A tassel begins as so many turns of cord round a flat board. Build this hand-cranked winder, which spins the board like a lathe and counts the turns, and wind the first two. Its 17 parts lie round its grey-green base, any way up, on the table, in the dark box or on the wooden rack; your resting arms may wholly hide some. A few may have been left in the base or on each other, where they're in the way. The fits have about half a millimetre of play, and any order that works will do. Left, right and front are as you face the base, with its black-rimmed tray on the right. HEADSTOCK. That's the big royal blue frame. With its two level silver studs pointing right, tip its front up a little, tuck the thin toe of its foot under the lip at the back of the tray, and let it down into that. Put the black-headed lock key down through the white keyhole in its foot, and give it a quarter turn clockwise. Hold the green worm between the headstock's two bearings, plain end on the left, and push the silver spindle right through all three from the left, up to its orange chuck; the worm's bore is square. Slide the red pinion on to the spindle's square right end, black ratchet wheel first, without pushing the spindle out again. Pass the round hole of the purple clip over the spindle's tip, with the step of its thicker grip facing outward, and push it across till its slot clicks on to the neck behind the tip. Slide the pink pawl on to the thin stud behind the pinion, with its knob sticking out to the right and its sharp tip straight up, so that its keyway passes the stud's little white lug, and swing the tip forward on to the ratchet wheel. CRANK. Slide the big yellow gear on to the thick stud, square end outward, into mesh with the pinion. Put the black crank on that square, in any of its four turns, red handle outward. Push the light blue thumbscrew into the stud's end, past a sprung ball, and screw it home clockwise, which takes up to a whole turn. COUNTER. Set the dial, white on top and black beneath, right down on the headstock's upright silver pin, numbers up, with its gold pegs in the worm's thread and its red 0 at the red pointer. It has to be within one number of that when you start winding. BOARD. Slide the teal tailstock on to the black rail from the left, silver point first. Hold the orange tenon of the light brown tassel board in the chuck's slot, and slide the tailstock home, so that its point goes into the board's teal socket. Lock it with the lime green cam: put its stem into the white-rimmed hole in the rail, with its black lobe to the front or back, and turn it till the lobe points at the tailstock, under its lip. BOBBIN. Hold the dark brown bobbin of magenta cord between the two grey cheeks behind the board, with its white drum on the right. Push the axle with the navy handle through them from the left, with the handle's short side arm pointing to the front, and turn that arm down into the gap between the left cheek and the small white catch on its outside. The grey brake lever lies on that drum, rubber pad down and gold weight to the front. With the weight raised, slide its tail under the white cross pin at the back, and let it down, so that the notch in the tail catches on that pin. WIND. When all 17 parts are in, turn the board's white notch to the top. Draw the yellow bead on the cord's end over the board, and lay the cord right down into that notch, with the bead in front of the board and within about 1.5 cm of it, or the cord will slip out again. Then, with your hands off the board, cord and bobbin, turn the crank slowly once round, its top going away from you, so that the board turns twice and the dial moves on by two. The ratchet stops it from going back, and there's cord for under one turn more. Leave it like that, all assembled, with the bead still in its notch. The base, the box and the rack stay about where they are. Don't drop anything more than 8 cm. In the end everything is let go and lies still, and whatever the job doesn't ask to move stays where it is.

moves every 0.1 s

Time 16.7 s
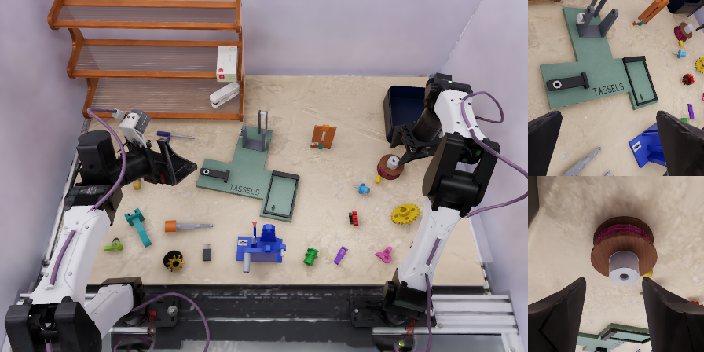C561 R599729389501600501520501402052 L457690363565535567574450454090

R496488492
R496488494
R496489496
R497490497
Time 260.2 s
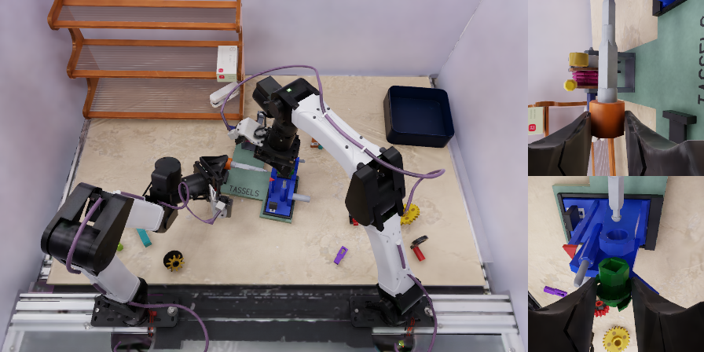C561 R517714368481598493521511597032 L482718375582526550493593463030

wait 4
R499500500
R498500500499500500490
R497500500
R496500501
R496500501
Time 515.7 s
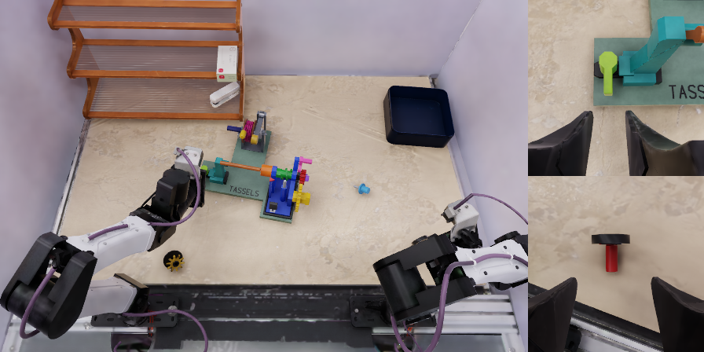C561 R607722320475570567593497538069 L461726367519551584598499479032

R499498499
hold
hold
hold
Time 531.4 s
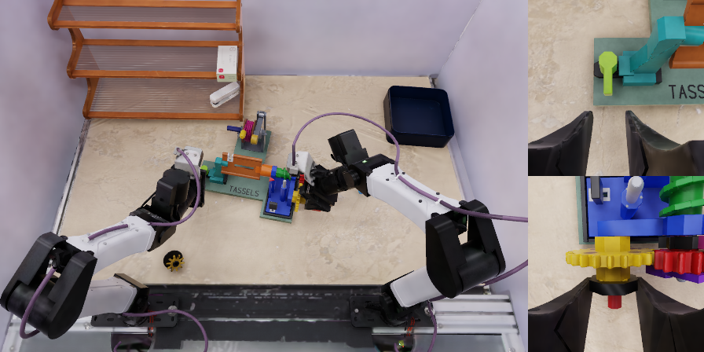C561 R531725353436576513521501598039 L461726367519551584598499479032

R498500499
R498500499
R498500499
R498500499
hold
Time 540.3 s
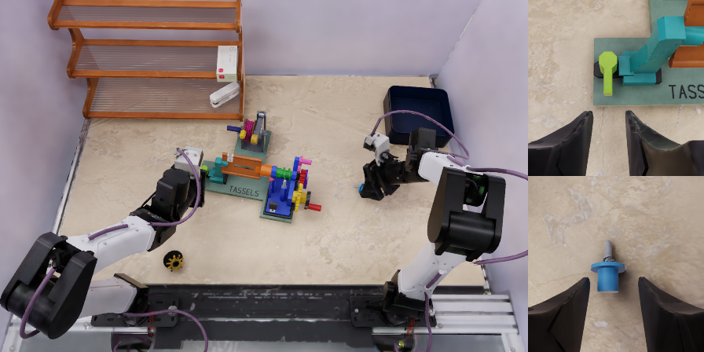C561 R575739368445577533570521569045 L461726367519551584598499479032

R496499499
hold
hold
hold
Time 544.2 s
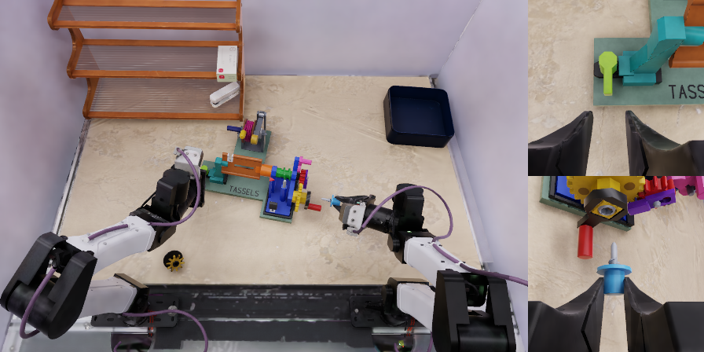C561 R547724351416531544516436576017 L461726367519551584598499479032

R482499498504496503490
R498500504
R502502503
R502505501
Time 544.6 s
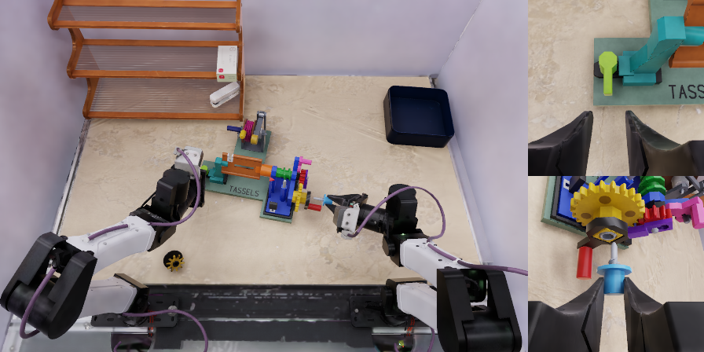C561 R544722351414528543515433573017 L461726367519551584598499479032

R502507499
R501506499
R501504499
hold
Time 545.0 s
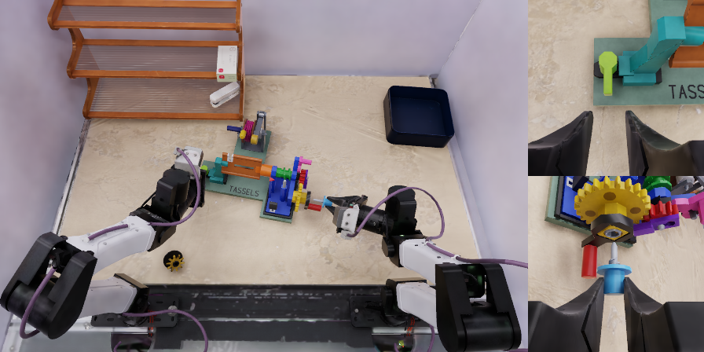C561 R544724351414528543516435574017 L461726367519551584598499479032

hold
hold
hold
R497497504505501499490
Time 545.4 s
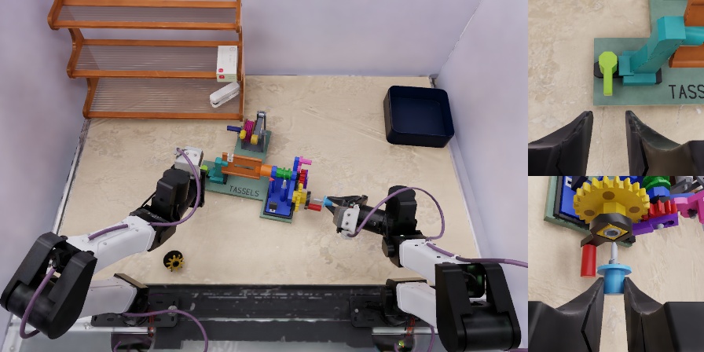C561 R544724351414528544516435574017 L461726367519551584598499479032

R494493509510502499490
R490493509511501499490
R488491508512500499490
R490490506510500499490
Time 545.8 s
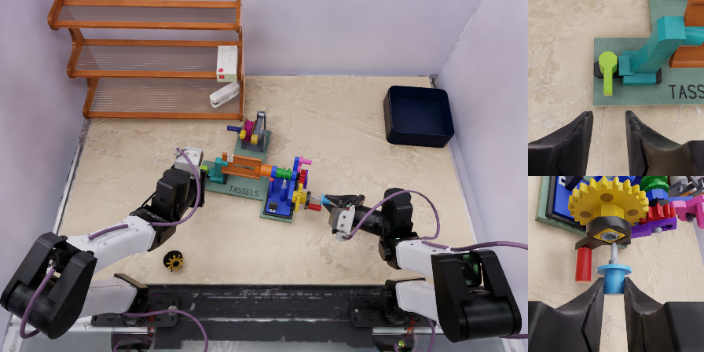C561 R542724352415526546516430569017 L461726367519551584598499479032

R492492504508500500490
R493496501505499500490
R491499499503498500490
R489500497502497500490
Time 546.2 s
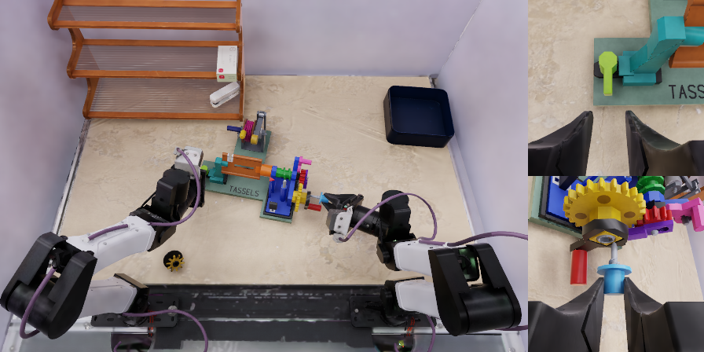C561 R542724353417526549517427566017 L461726367519551584598499479032

R488501495502496500490
R488500494501495500490
R489499494501495500490
R489497493501494501490
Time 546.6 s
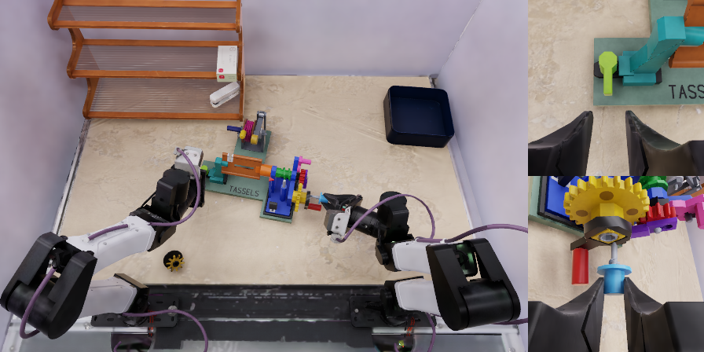C561 R542725354418526550517427566017 L461726367519551584598499479032

R489497493500494501490
R489497493501494501490
R489497493501494501490
R489497494501494501490
R490497493500494501490
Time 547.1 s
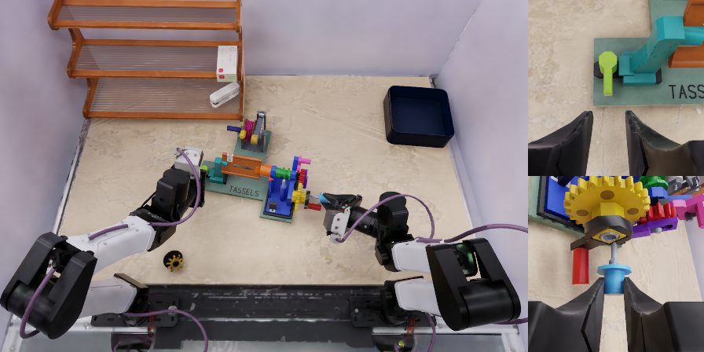C561 R542725354418526551517426565017 L461726367519551584598499479032

R490497493500494501490
R490497493500494501490
R490497493500494501490
R490497494500494501490
R490497494500494501490
R490497493500494501490
R490497493500494501490
R490497494500494501490
R490497494500494501490
R490497494500494501490
R493499491499493501490
R495501488498492501490
R496502487497491500490
R500498489499492500490
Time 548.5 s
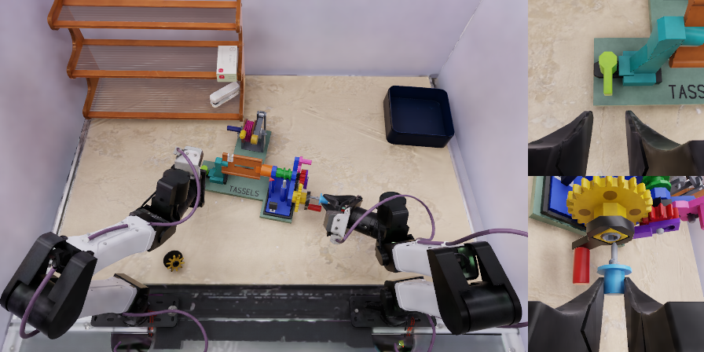C561 R542726353417527549516427567017 L461726367519551584598499479032

R504494493500494501490
R504493496501495501490
R502493498502496501490
R502495501
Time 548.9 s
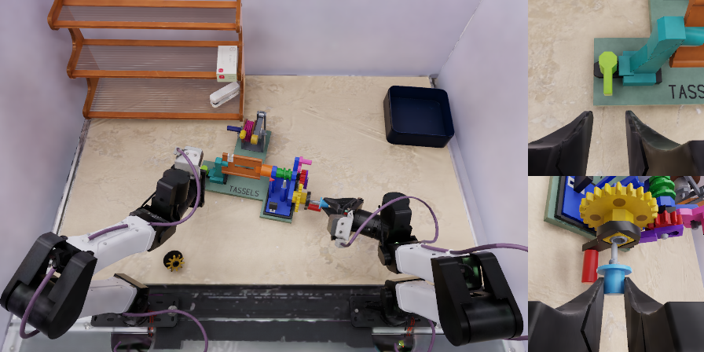C561 R542725350415527545513428568017 L461726367519551584598499479032

R502496503
R503496504
R503496504
R503496504
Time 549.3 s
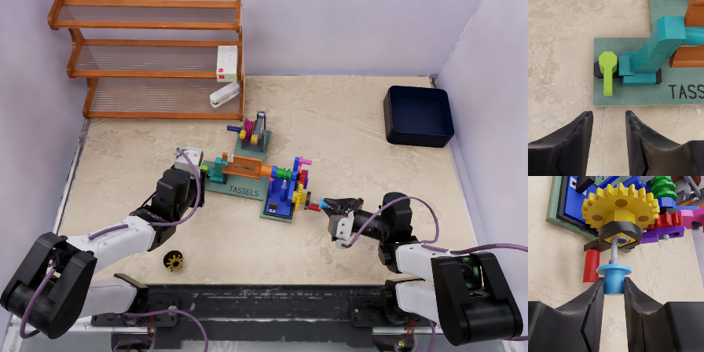C561 R542725350414527544512428568017 L461726367519551584598499479032

R502495504
R501495504
R500496503
hold
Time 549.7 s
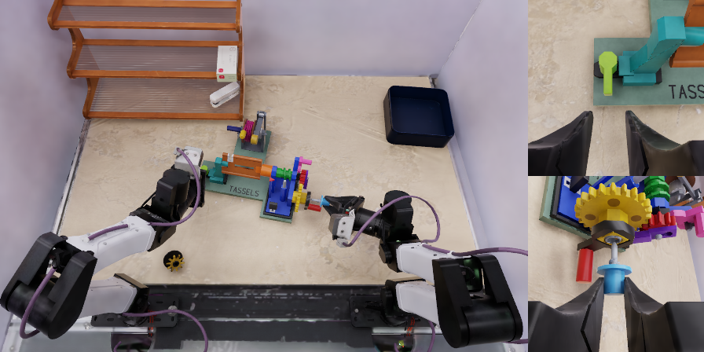C561 R542724351414526545512426566017 L461726367519551584598499479032

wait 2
R499500502
R498498504501502501490
R496499504
R495499504
R495500504
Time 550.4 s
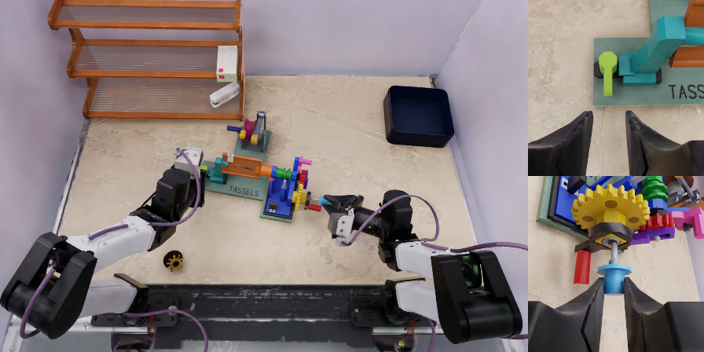C561 R542723352414525545513426566017 L461726367519551584598499479032

R494500503
R494502502
R493503501500501500490
R494503500
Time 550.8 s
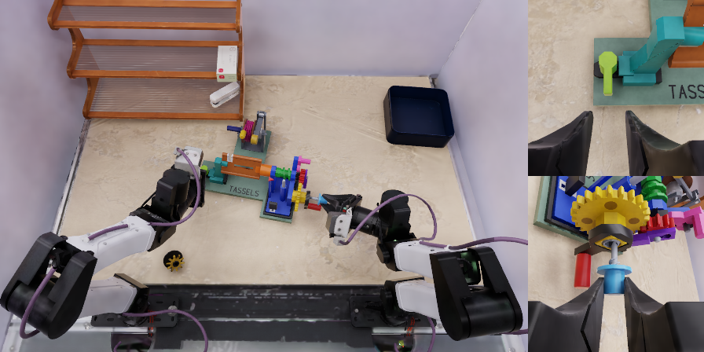C561 R541723352415525546513426566018 L461726367519551584598499479032

R494503499
R494502499
R494502498
R494502498
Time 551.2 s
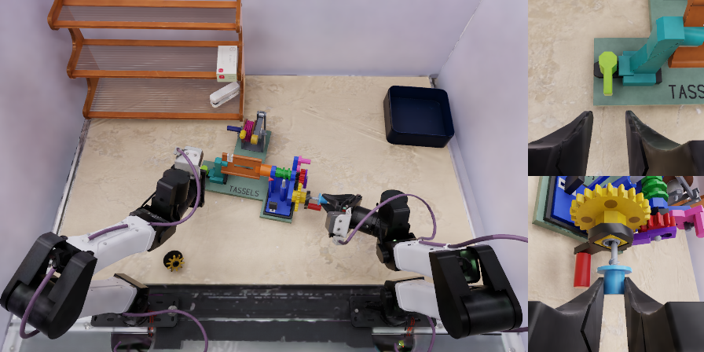C561 R541724352415526546513426566018 L461726367519551584598499479032

R494501498
R494501498
R494501498
R494501498
R494501498
R494501498
R494501498
R494501498
R498505497497502498490
R500509496495503496490
R502512495494504495490
R502511495494504495490
R501503498498503496490
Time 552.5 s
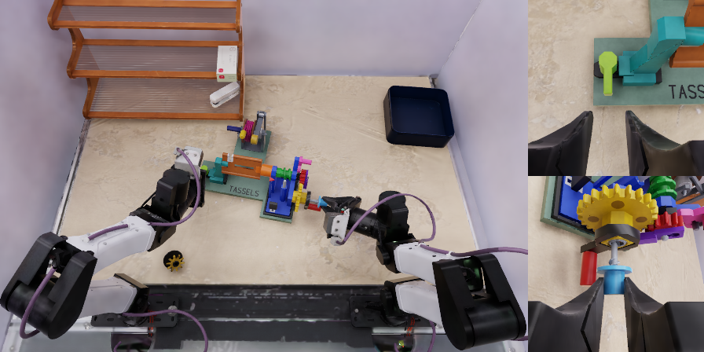C561 R541725351417530547513428568017 L461726367519551584598499479032

R502495501501504496490
R502495502502503497490
R501497502501503498490
R501502502500503498490
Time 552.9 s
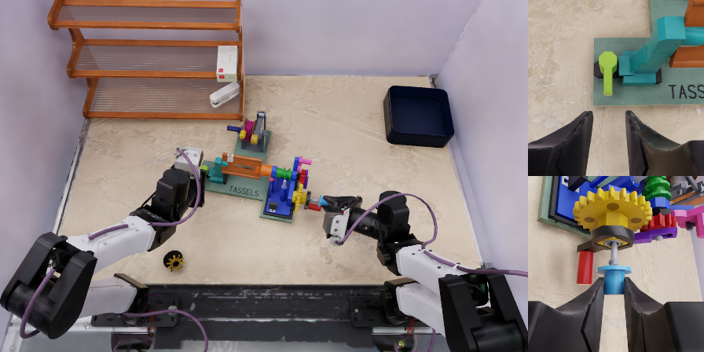C561 R541723351418530548513427567017 L461726367519551584598499479032

R500502502
R500501502
R501501502
R501501502
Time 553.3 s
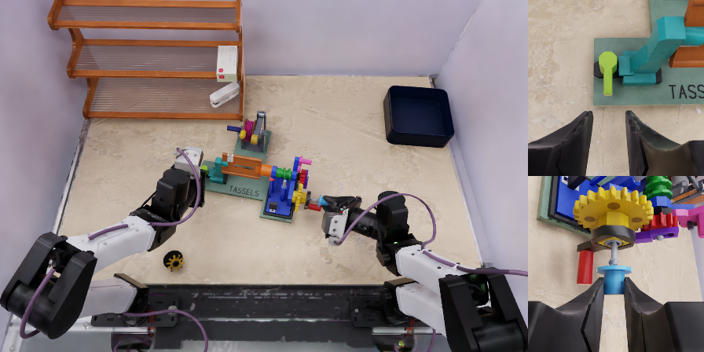C561 R541724351419531549513427567017 L461726367519551584598499479032

hold
hold
hold
hold
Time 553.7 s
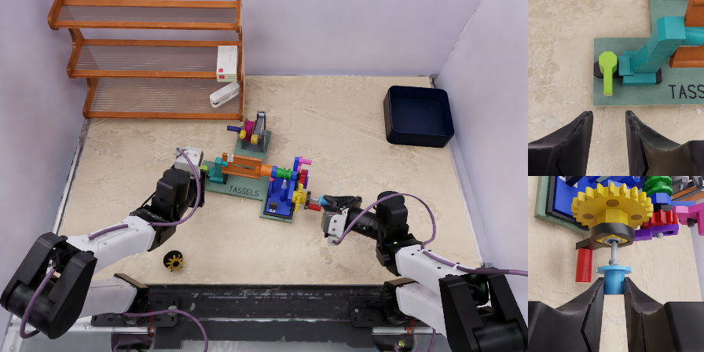C561 R542724352420532550513426567017 L461726367519551584598499479032

hold
R499500498
R498500497
R498501496
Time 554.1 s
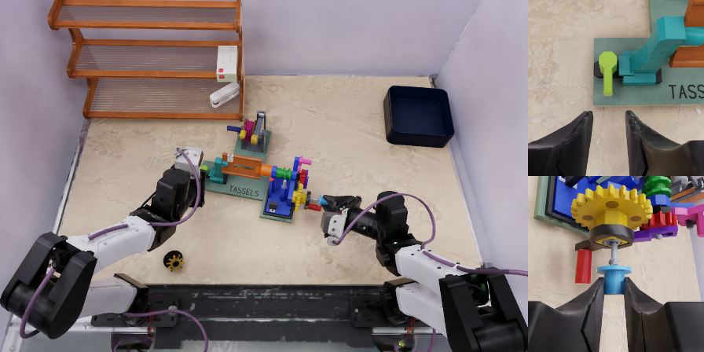C561 R541724352419531550512426566017 L461726367519551584598499479032

R499501497
R501501497
R501502497
R500501498
R499501499
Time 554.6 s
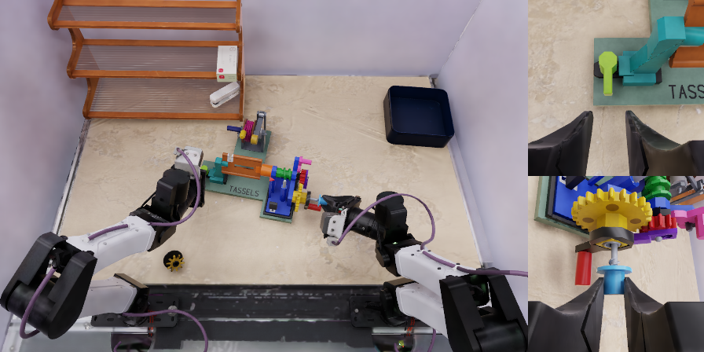C561 R541723352419531550512426566017 L461726367519551584598499479032

R498501499
R497501499
R496502499
R496502499
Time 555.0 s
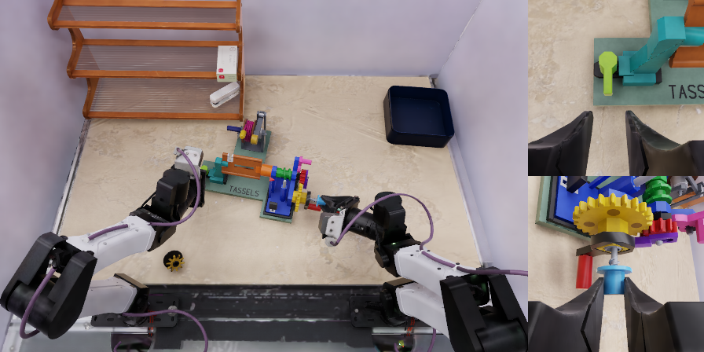C561 R540723351419531550512426566017 L461726367519551584598499479032

R497502499
R499502499
R500502499
R500502499
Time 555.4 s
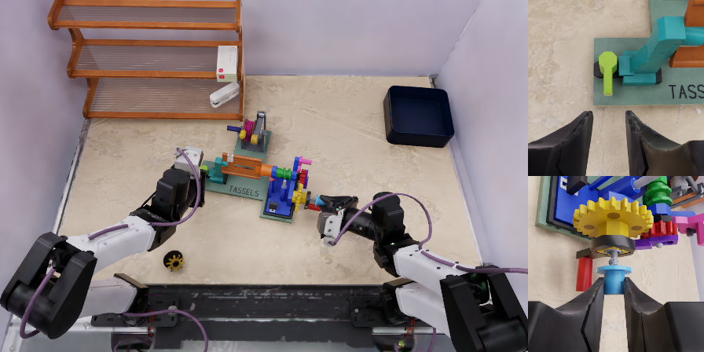C561 R539723351419531550512426566017 L461726367519551584598499479032

R500502499
R500502499
R500502499
R501502499
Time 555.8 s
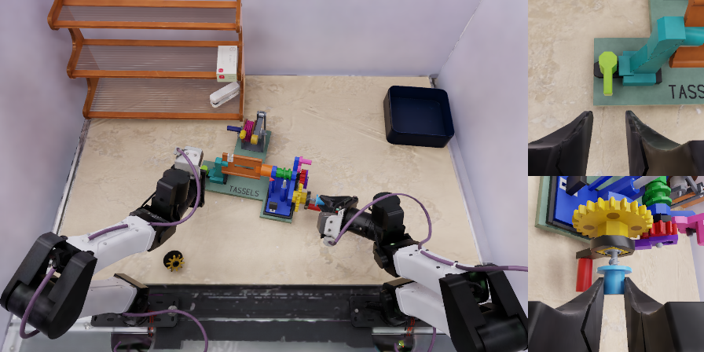C561 R539723351419531551513426566017 L461726367519551584598499479032

R501502499
R501502498
R500502499
R500502499
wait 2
R499500501
R497499503500500501490
R496499503
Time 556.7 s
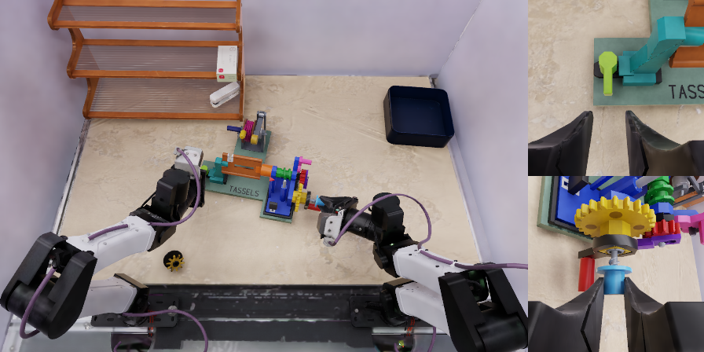C561 R539724351419531550513427567017 L461726367519551584598499479032

R494498504
R494496504
R493496504
R493498503
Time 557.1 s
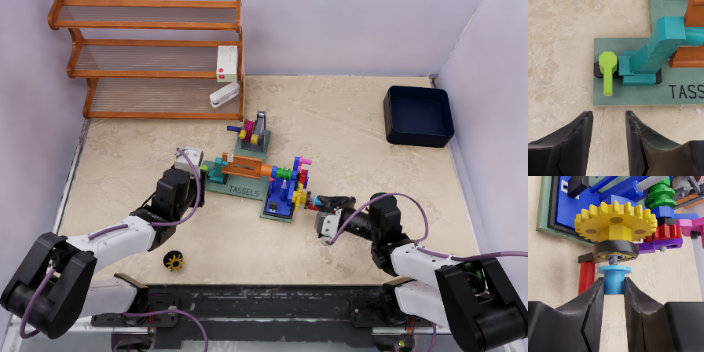C561 R538724352419531551513426566017 L461726367519551584598499479032

R493499502499499501490
R494500502
R496500501
R496500501
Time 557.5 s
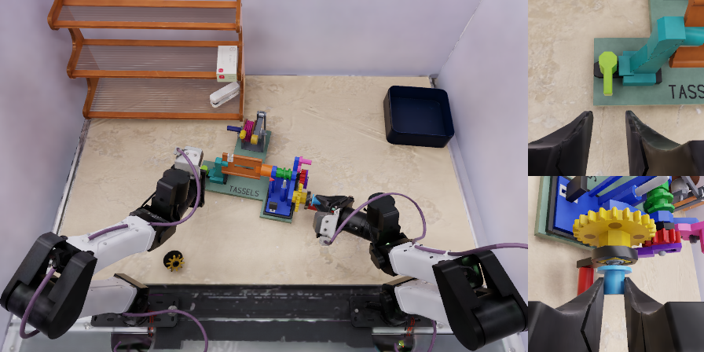C561 R537724352419530550514426566017 L461726367519551584598499479032

R497500501
R497500501
R497500501
R497500501
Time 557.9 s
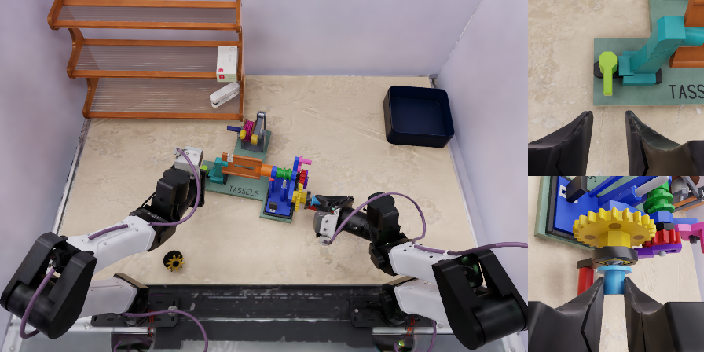C561 R537724352419530550514426566017 L461726367519551584598499479032

R498500501
R498500501
R498500501
R498500501
R498500501
R498500501
R498505496489499501490
R498511491478498502490
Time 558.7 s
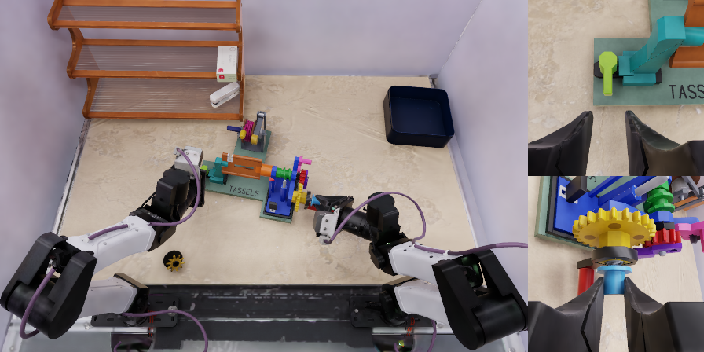C561 R537724352419531550515428568017 L461726367519551584598499479032

R498510491473498503490
R498509492471497504490
R498508492472497504490
R498507492473498504490
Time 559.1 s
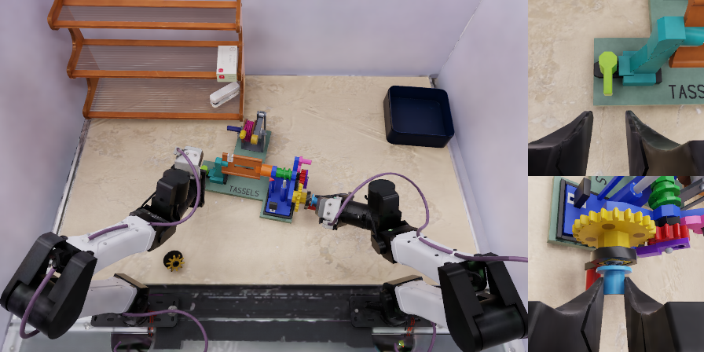C561 R536724352417537542517445582017 L461726367519551584598499479032

R498506492473498504490
R498506492474498504490
R498505492474498504490
R498504492475498504490
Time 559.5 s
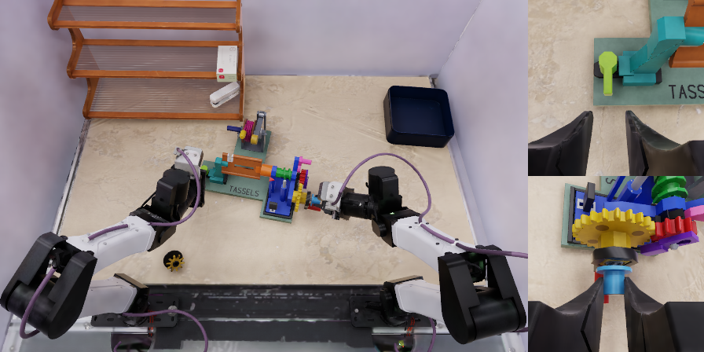C561 R536724352416542533519465592017 L461726367519551584598499479032

R498504492475498504490
R498503492475498504490
R498503492476498505490
R498503492476498505490
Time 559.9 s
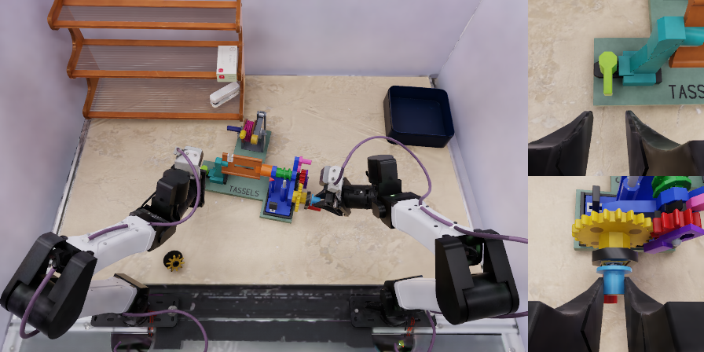C561 R536724352414545524521487597017 L461726367519551584598499479032

R498502492477498505490
R498501492477498505490
R498501492477498505490
R498501492477498505490
